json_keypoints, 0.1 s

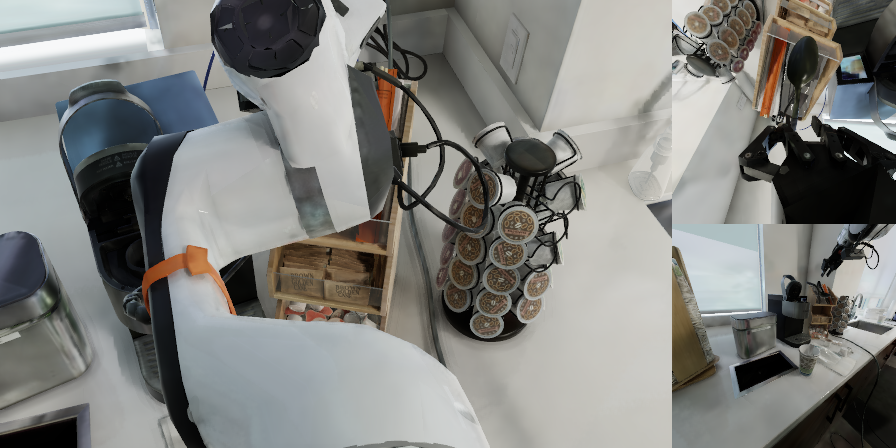R 727 -153 462, 64 -25 -72, 22 96 -14, 44. Camera 157 -2 940, 62 -19 -76, -29 -96 1
{"arm": {"points": [649.8, -122.8, 548.9, 719.9, -184.2, 466.7, 733.9, -122.6, 457.5]}}

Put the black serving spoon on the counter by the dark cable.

{"arm": {"points": [687.9, -124.1, 568.9, 761.2, -187.4, 491.1, 775.9, -125.4, 481.2]}}
